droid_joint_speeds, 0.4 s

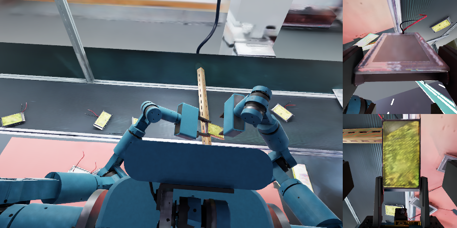R joints 153 -99 49 100 38 -128 -23, 481 -166 249, 31 16 -94, -95 5 -31, 72. L joints -114 -114 125 -91 -32 77 -124, 499 -109 191, 12 -85 -51, 95 -5 30, 58. Camera -63 23 953, 64 3 -77, 7 -100 2

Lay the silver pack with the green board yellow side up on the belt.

[-0.06, 0.03, -0.03, -0.01, -0.03, 0.09, -0.03, 0.00, -0.01, 0.01, 0.00, 0.01, -0.01, -0.01, 0.00, 0.35]
